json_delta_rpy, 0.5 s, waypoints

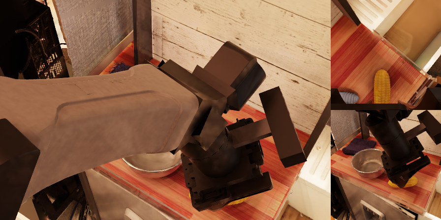R 298 -69 44, 28 -33 -90, -76 -65 0, 46. Camera 43 -160 608, 49 32 -81, 55 -83 0

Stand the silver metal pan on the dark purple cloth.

{"arm": {"position": {"x": -30.0, "y": 72.2, "z": 47.5}, "rotation": {"roll": 8.8, "pitch": -2.1, "yaw": 7.7}}}
